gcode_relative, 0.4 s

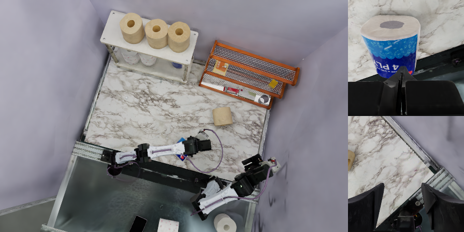R 162 -456 299, 50 -48 -72, -69 -72 0, 69. L 159 -109 126, 10 -3 -99, -46 -89 -2, 0. Camera 98 -43 1522, 17 4 -98, 25 -97 0

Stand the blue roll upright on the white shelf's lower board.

T1 G91 G1 X0.0 Y0.0 Z0.0 A0.0 B0.0 C0.0 S67.5
T2 G91 G1 X-1.4 Y-2.0 Z-32.3 A-0.1 B0.4 C-1.3 S0.0
